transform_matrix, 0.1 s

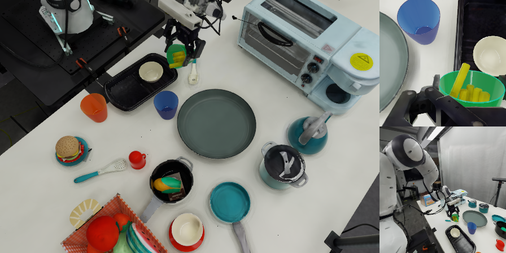R 463 70 111, -3 -53 -85, -100 5 0, 78. Camera 910 -370 857, -30 34 -89, 75 66 0
matrix: -0.044 -0.999 -0.025 0.463 -0.847 0.051 -0.529 0.070 0.530 -0.002 -0.848 0.111; gripper: 0.078

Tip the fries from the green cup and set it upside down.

matrix: -0.127 -0.989 -0.081 0.437 -0.852 0.150 -0.502 0.076 0.508 0.005 -0.861 0.117; gripper: 0.038
